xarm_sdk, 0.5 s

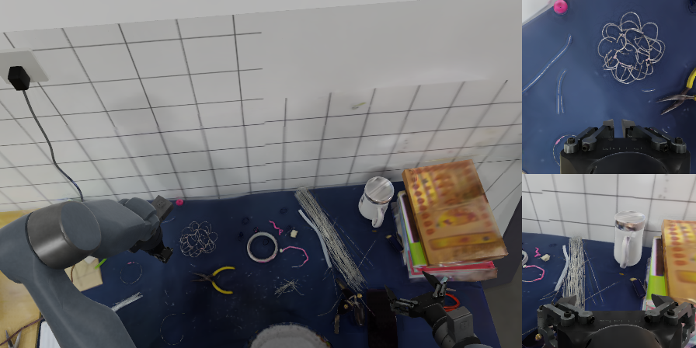R 306 -337 127, 80 21 -56, 26 -97 0, 103. L 426 285 62, 1 -1 -100, -58 -81 0, 13. Camera 6 21 1287, 48 -2 -88, -8 -100 -2
right.set_servo_cartesian([305.5, -337.0, 127.1, -179.8, -56.2, 14.7])
right.set_gripper_position(850)
left.set_servo_cartesian([426.3, 285.4, 62.0, 179.9, -0.5, -35.7])
left.set_gripper_position(105)

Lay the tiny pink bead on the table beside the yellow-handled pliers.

left.set_servo_cartesian([445.6, 229.5, 65.1, 179.8, -0.5, -33.4])
left.set_gripper_position(108)
